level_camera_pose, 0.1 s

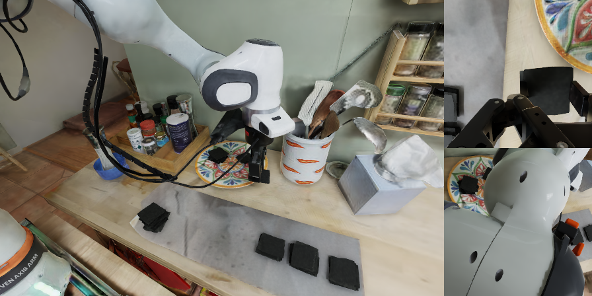R 72 431 465, -1 100 -1, 32 1 95, 50. Camera 524, -4 58 81, 100 7 0
R518608366499600499532501595050

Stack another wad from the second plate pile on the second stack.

R518604345500600500536500593034
